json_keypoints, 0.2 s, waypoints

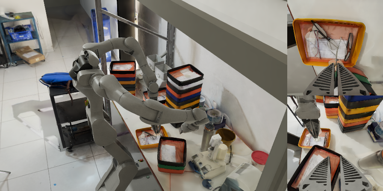R 486 -272 231, 6 56 -83, 99 -11 1, 29. L 387 -80 103, -4 -36 -93, 99 -11 0, 7. Camera -240 -1385 1410, 31 77 -56, 93 -37 0
{"right": {"points": [478.3, -338.8, 330.8, 461.6, -269.4, 231.3, 510.5, -274.6, 231.6]}, "left": {"points": [392.0, -36.9, 215.2, 400.9, -81.9, 103.4, 373.7, -78.9, 103.4]}}

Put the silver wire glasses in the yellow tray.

{"right": {"points": [478.1, -338.6, 330.7, 461.1, -269.1, 231.2, 510.9, -274.4, 231.6]}, "left": {"points": [393.8, -38.6, 195.7, 399.6, -82.1, 83.3, 375.8, -79.3, 83.6]}}
